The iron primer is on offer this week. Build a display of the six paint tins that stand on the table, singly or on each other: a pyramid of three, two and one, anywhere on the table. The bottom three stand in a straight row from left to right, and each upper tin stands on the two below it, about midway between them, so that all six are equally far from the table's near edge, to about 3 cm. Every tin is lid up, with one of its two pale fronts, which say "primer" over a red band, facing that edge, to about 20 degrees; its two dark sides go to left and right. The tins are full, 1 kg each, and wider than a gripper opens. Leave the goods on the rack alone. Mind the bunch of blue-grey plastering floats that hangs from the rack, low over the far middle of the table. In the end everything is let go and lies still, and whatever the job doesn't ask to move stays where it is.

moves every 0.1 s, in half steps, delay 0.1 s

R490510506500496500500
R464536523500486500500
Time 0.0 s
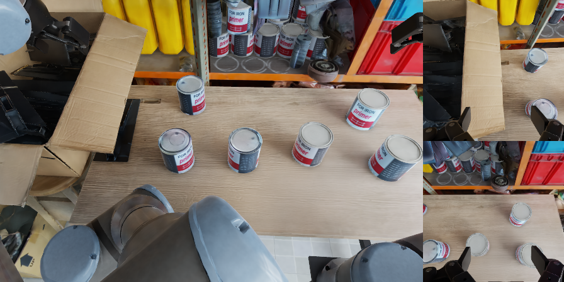C554 R598587366501586551600501497087 L419591376501588547600502493087

R423576544498470499500
R374624563496452498500
R327670567496434498500
R353644550496444498500
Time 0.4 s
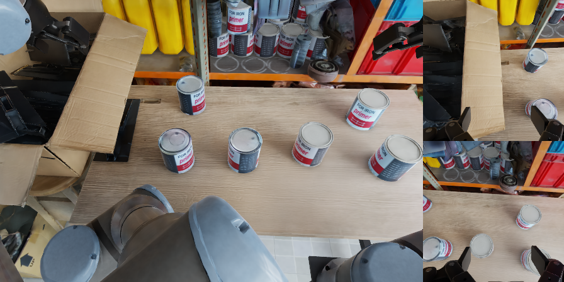C554 R590595370496586550600501508087 L419591376501588547600502493087

R329672536498432499500
R311694512498424499500
R347660503498438499500
R333680478500428500500
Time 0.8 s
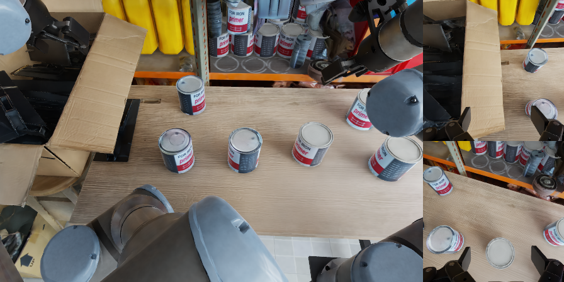C554 R569615376482587546594500535087 L419591376501588547600502493087

R332688451500424500500
R369650454500438500500
R372656435502436501500
R387646422502438501500
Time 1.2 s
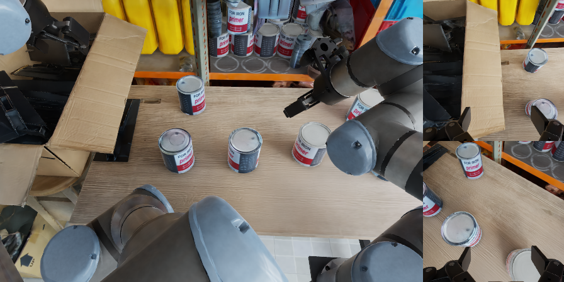C554 R550636372470587539580500560087 L419591376501588547600502493087

R402634419502442501500
R424608427502452501500
R450572447502466501500
R471542468500480500500
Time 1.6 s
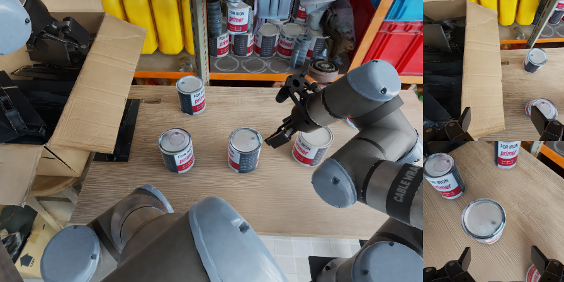C554 R538652363461587532563500577087 L419591376501588547600502493087

R484522483500490500500
R493512492
R495506496
R499504497
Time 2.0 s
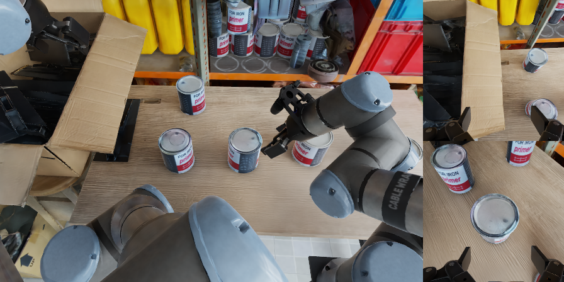C554 R536656361459587529559500581087 L419591376501588547600502493087

hold
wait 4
L503502504500504500500
L513510511497512501500
L527522522495528502500
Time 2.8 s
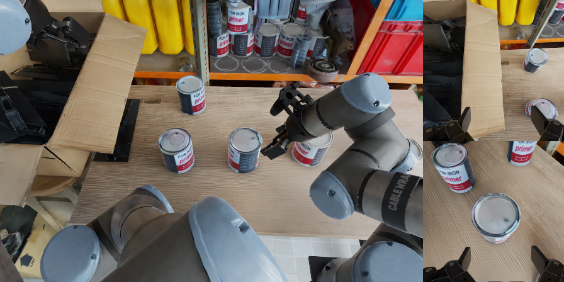C554 R535656360459587529558500581087 L419591376502588547600502493087

L546538538492544503500
L568554551491564505500
L592568563491582505500
L618586569489598504500
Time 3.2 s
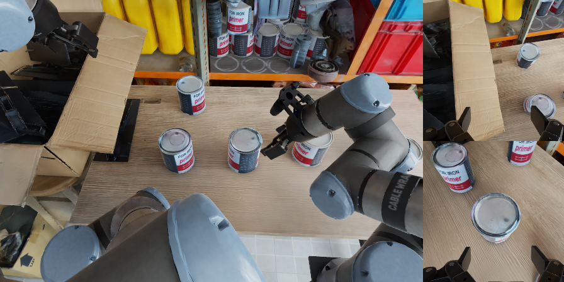C554 R536656360459587529558500581087 L424595380508590544597503476087

L643602572489612504500
L667616568490622502500
L689630559491632500500
L708640544494638499500
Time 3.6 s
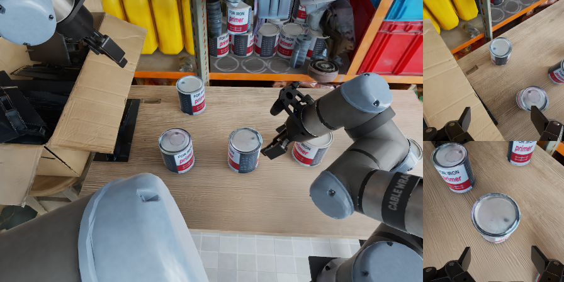C554 R536656360459587529558500581087 L440607389524592532577502436087

L721650526495642496500
L674616514497608496500
L678618496498608495500
L683622481497606492500
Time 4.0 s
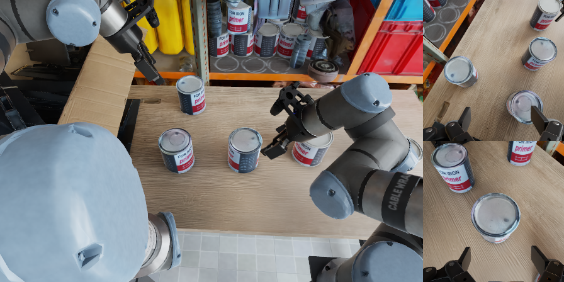C554 R536656360459587529558500581087 L464623393538592512532499405087

L696632464499612488500
L701638449498614486500
L692636436498610486500
L675626430498600486500
